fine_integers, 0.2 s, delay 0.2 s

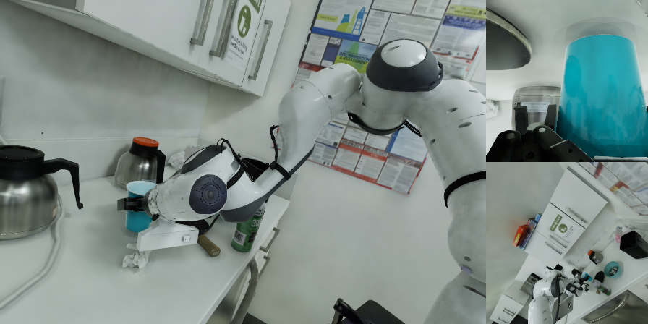R 654 264 72, 85 -6 -52, 7 100 0, 80. Camera 48 544 411, 69 -69 -22, -63 -72 29
65411,26399,7221,775,21197,-465,7982

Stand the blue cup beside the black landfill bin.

64896,25827,14657,883,21287,-575,8001
